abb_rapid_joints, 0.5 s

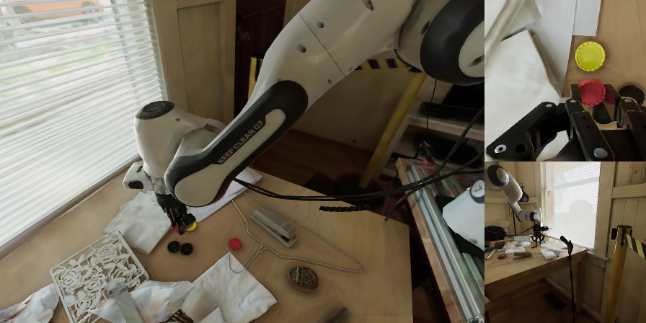R joints 13 61 -1 -76 1 138 -49, 712 155 35, 1 0 -100, -88 48 -1, 30. Camera 471 481 580, 18 -75 -64, -97 -26 4
MoveAbsJ [13.0,60.8,-1.3,-76.1,0.6,137.9,-48.6], vmax, fine, tool0;
g_MoveTo 30.4;

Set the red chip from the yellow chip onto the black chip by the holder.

MoveAbsJ [18.7,56.2,-5.3,-82.4,6.0,139.5,-26.6], vmax, fine, tool0;
g_MoveTo 0.0;
